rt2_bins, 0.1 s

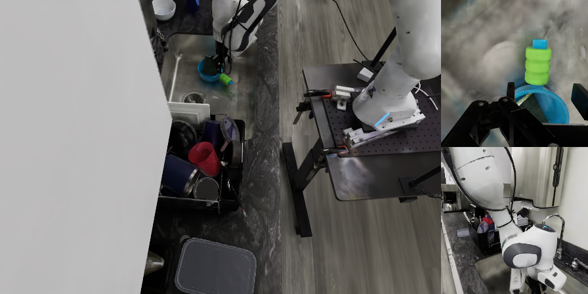R 521 -311 -36, -1 1 -100, 73 69 0, 65. Camera 598 572 926, -3 -46 -89, -100 7 0

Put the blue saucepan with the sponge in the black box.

0 128 128 121 128 128 128 63
